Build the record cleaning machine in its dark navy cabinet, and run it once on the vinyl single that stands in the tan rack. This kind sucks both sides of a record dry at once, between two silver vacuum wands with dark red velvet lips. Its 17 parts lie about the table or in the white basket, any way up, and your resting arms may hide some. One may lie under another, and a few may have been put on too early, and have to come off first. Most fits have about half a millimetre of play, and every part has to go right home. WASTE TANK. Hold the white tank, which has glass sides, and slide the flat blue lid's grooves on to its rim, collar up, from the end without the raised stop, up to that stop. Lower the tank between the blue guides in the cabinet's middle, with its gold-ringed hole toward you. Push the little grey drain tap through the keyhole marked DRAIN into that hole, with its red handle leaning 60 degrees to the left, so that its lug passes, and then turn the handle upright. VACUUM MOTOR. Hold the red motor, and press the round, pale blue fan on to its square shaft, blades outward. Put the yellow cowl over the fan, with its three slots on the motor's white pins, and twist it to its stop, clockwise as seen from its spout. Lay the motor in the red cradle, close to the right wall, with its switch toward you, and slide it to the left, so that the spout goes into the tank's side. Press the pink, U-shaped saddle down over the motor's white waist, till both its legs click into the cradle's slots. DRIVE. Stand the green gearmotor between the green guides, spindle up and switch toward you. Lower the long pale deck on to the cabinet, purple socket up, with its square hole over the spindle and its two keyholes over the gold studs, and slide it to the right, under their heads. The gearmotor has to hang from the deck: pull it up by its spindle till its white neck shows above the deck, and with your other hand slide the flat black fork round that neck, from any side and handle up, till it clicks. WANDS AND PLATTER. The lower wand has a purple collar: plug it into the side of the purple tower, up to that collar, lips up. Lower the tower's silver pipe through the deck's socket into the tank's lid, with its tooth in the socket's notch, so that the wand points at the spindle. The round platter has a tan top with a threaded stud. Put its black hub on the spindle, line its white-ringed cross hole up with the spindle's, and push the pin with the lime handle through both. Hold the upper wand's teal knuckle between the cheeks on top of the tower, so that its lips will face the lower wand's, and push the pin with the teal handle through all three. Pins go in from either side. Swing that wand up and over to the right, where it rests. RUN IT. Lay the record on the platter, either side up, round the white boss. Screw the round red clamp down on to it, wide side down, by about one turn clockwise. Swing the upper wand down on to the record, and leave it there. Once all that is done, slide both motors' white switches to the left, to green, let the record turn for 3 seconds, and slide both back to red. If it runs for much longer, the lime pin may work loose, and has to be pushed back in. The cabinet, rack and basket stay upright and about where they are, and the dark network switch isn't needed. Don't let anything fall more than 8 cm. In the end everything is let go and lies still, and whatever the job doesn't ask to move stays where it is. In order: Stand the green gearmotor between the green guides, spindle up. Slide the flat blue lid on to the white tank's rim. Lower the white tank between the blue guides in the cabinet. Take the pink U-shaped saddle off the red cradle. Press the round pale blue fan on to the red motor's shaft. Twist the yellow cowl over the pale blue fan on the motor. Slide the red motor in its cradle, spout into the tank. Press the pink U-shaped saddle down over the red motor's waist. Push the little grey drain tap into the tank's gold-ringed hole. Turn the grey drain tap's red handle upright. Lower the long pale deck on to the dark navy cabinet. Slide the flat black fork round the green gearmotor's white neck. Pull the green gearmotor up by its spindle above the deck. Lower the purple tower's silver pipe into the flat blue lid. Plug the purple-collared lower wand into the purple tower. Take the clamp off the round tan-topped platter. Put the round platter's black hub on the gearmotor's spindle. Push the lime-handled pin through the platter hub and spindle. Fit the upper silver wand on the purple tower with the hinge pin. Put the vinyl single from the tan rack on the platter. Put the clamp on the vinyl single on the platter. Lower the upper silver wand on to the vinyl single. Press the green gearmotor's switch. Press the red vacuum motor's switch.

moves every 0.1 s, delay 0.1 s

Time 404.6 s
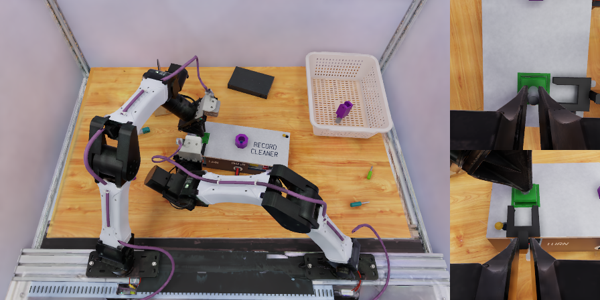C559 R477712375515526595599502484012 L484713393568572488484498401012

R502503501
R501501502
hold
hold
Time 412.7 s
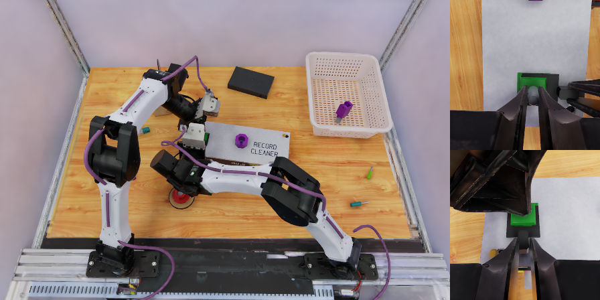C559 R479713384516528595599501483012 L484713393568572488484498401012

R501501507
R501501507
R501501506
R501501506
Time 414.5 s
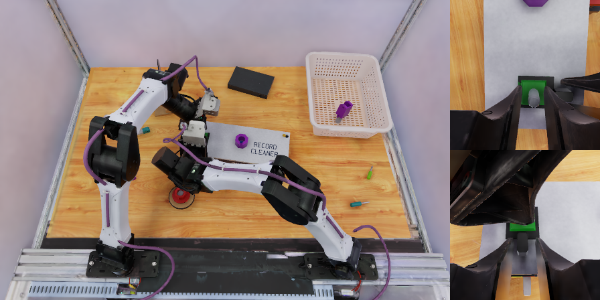C559 R480713386516529594599500483026 L485711393571570488484499401026

R498497485500499498512 L486500495498500504500
R498494479499500497512 L480497495497500505500
R498484476499499497530 L471493498497499505500
R495472474500498497522 L462491501497497505500
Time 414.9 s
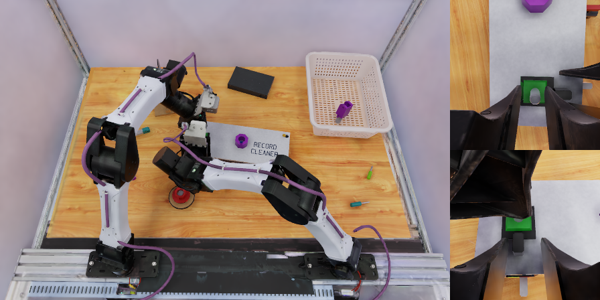C559 R481714385517530594598498483040 L484708393572569489484501401027

R494456482501497500521 L452494503496493506500
R497442491501496503506 L447495504496491506500
R511440501499493505500 L440495505495487506500
R523444507497490505500 L435493507495485505500
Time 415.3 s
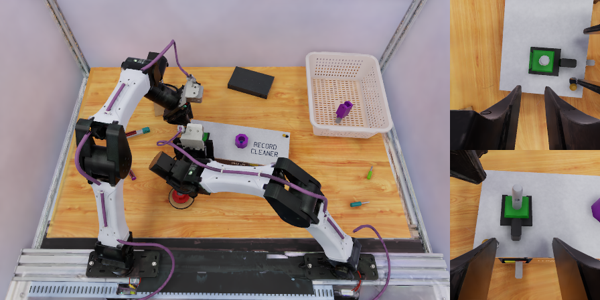C559 R480710381515532593599494486063 L472702398573568495492501400027

R539459512494488503500 L430491509495483505500
R549476516492487500500 L427491511495482505500
R552489517490484498500 L437494508495485504500
R551494515489481498500 L449500505494488504500
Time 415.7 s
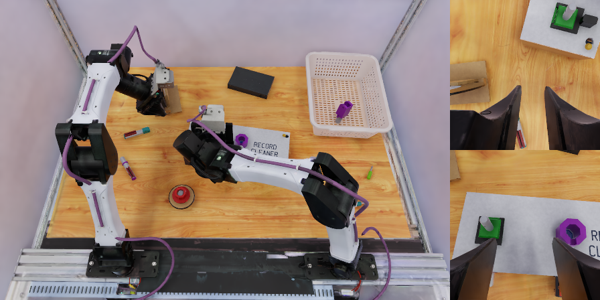C559 R495701386509540591600495492063 L452695404572568510511503401027

R552492514488479498500 L469511499493494504500
R554489515488478499500 L483520497491498504500
R556488516488477499500 L492526494490500504500
R557490516488477499500 L494528495490500504500
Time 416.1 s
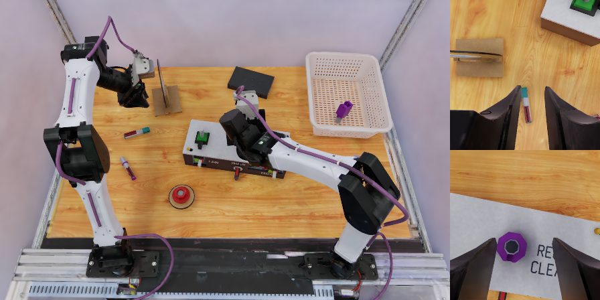C559 R518702392501553585600491504063 L442689407571568519520506402027

R558493514488476498500 L494528494491500504500
R558497511487475497500 L494527494491500504500
R559500508485475496500 L494527494491500504500
R559499508485475496500 L494527494491500504500
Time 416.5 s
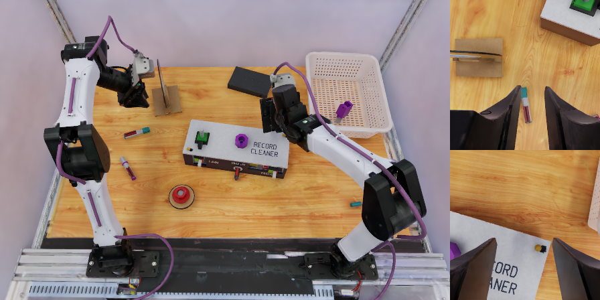C559 R543701400493564577598492516063 L442689407571568518520506402027

R557493510486475497500 L494526494491500504500
R556489515487475498500 L494524494492500504500
R556495515486476498500 L495516495495500503500
R556500511483476498500 L496507497498501503500
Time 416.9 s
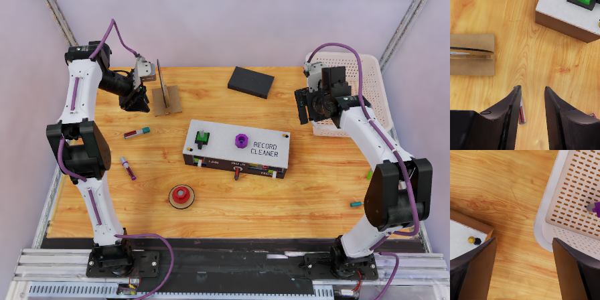C559 R565700405487573567596493527063 L442694406570569514520500402027

R556501509483477499500 L498500499
R555498509483477500500 L499497500
R551497512487480500500 L500496502
R546498515490482500500 L500496502
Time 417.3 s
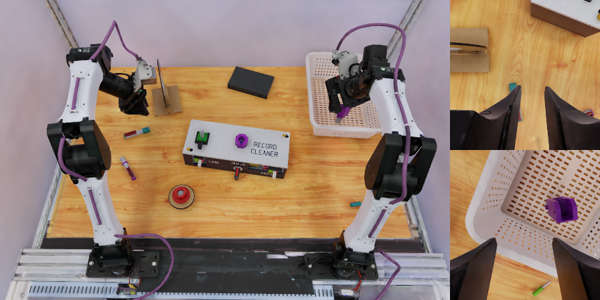C559 R592700414481584552592496540063 L441697405569572511519497402027

R530507514495485500500 L500496503
R517515515499488500500 L500496503
R501526508500491501500 L500496503
R494530507502493501500 L501498502
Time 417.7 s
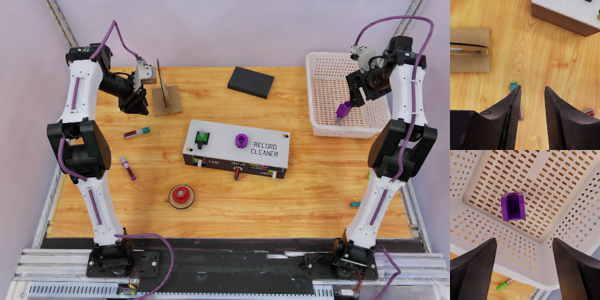C559 R607704419480587545589497546063 L441696405569572512519498402027

R489528504501494502500
R487524502501495502500
R488505506504495501500
R489498508505495501500
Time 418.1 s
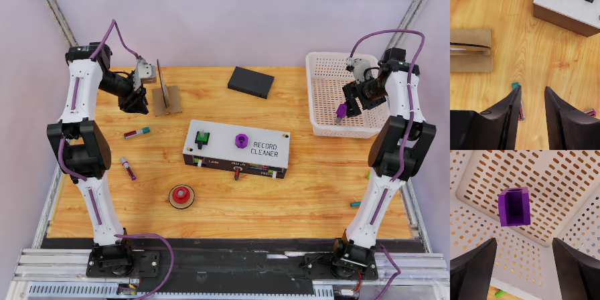C559 R607715417478589540588500548063 L441696405568572512519499402027

R490493508505495501500
R490492508505495501500
R490492508505495501500
R489492507504495501500
